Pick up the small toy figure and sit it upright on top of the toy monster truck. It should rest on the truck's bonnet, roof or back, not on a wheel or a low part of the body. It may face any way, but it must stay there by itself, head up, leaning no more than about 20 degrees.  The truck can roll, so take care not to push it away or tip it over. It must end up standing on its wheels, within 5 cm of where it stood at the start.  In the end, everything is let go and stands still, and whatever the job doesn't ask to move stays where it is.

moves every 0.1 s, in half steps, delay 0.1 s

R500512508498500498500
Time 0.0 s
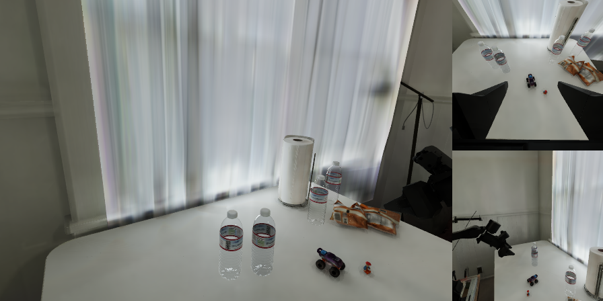C516 R593563375458563565584501554086

R500542530490502491500
R503586554479506483500
R510624573471508478500
R520652577465508476500
R534668570463508476500
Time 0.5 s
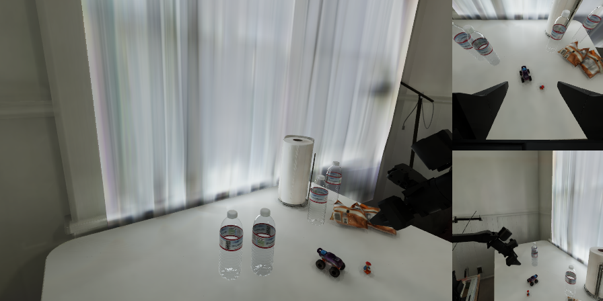C516 R595582386469577556587498550086

R543668555463506480500
R544654539465506484500
R537622522473504488500
R523574509482502493500
R510530503492502498500
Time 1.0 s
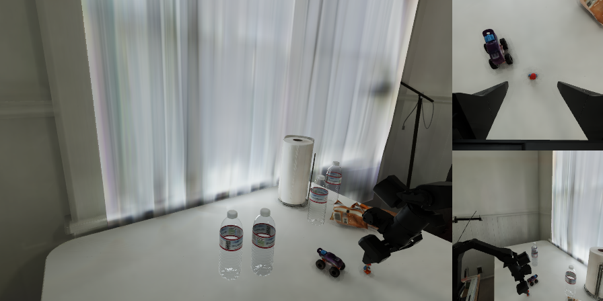C516 R605619396484593533589499546086

R500504502
hold
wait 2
R498508504502500500495
R494516506502498500495
R494522508502500500492
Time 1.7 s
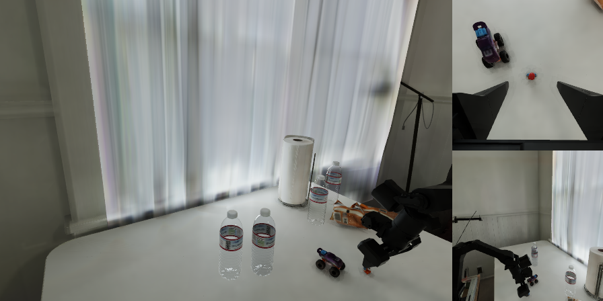C516 R605621397485594532589499546081

R496522508500500500492
R495522510502500500492
R496522508500500502492
R496520508500500500492
R496520508500500500492
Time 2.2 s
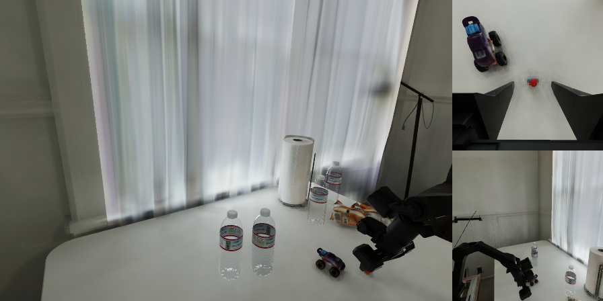C516 R604627399484593532589499546061

R496518506500500500492
R498512504500500500495
R500506502500500500492
R500502500500500500492
R500500500500500500492
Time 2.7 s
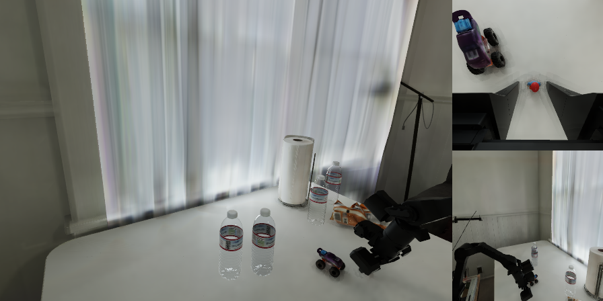C516 R603630400484593532589499546043

R500502500500500500492
R500502500500500500492
R500502498500500500492
R500500500500500500495
R500500500500500500492
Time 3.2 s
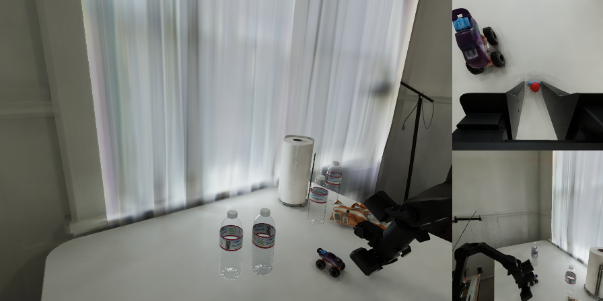C516 R603630400484593532589499546025

R500498502500500500492
R500498500500500500492
R500498500500500500494
R500500500500500500495
R500500500500500500494
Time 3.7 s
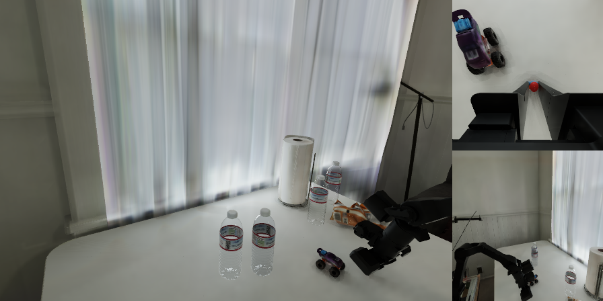C516 R603630400484593532589499546013

R500500500500500500495
R500502500500500500495
R500490500500500500506
R500480500
R500470502
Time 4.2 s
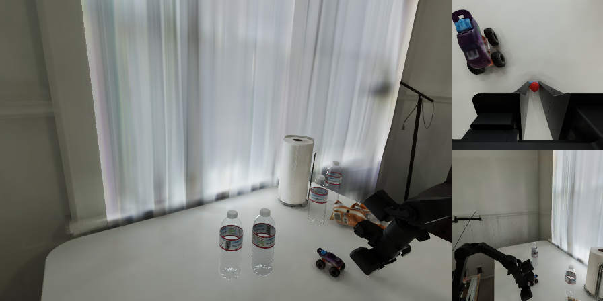C516 R603629400484593532589499546012

R500468500
R500470500
R500480502
R500480500
R500476500
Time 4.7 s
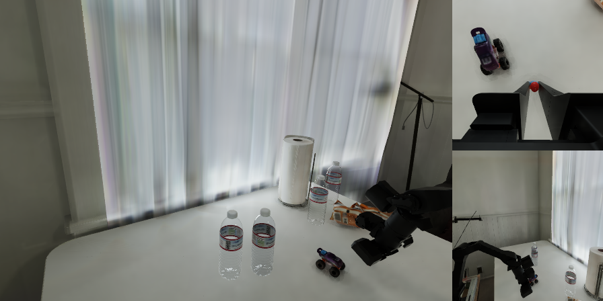C516 R603623400484593532589499546012

R500468500
R500468500
R500478500
R500490502
hold
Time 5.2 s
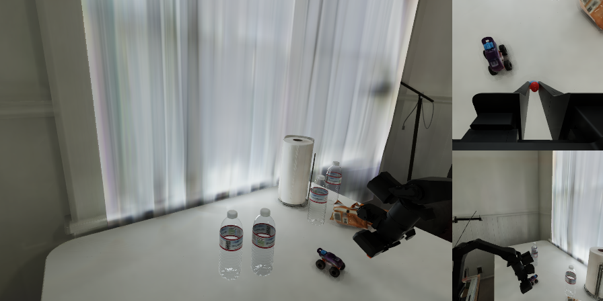C516 R603616400484593532589499546012

hold
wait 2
R472498502
R404490504
R348486497
R366486490
